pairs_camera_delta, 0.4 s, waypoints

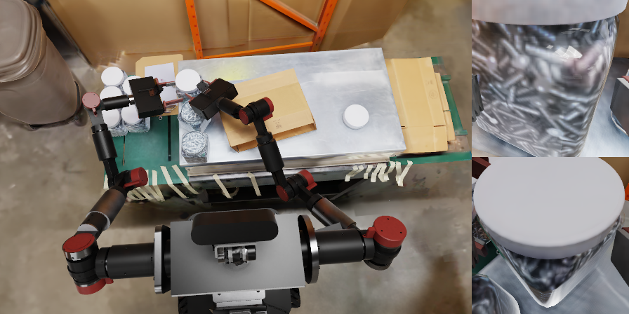R -141 -243 1149, -58 -42 70, 72 -66 21, 70. L -222 -244 1197, 91 -24 33, 34 90 -28, 68. Camera 1303, 0 -30 -96

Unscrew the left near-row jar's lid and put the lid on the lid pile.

R: position x=+0 y=-2 z=+2 rotation rx=+0.0 ry=+0.3 rz=+0.0 | L: position x=-1 y=+0 z=+0 rotation rx=+0.0 ry=+0.1 rz=+0.3 grip=-1
